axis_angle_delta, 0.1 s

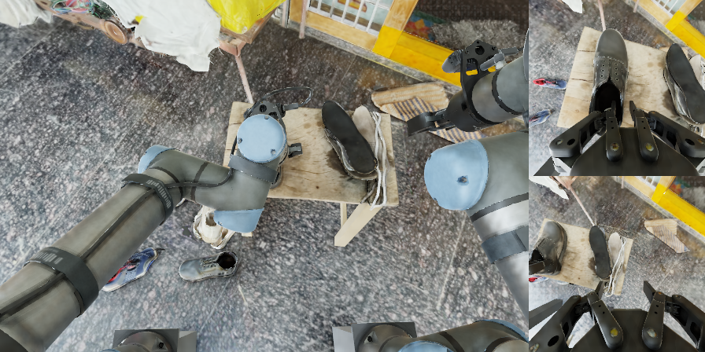R 465 -350 741, 29 4 -96, 15 -99 0, 77. L 480 -34 591, 35 -12 -93, 8 -98 16, 30. Camera 134 7 1292, 39 -2 -92, -3 -100 1

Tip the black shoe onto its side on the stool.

right position: 0.0 0.0 0.0; gripper: 7.7
left position: 0.4 -0.1 -1.3; rotation: -0.56 0.82 -0.09 0.1; gripper: 3.0
